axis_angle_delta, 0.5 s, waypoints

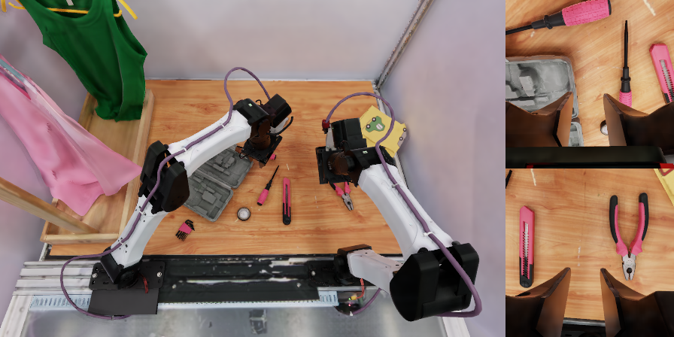R 252 -265 121, 46 4 -89, 12 -99 2, 36. L 328 -62 85, 21 -14 -97, -55 -84 0, 36. Camera -101 -30 844, 47 -2 -88, -1 -100 2

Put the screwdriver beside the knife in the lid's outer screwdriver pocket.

right position: 0.5 -1.0 1.4; rotation: -0.27 -0.70 0.67 4.2; gripper: 3.6
left position: -2.9 -2.4 -0.6; rotation: -0.03 -0.22 0.98 3.3; gripper: 3.6
